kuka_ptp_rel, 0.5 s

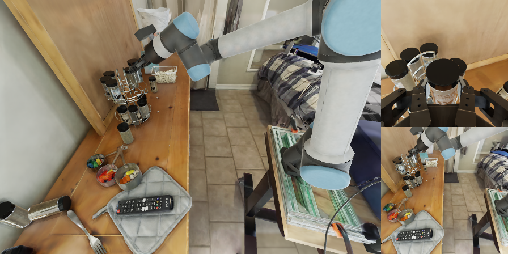R joints -198 -70 96 -169 -80 -7, 770 -63 257, 81 -8 -58, -10 -99 0, 41. Camera 408 499 532, 16 -70 -70, -97 -23 1

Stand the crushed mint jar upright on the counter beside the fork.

PTP_REL {A1 0.03, A2 -0.08, A3 0.02, A4 0.03, A5 -0.03, A6 0.02}
GRIP(0.4)
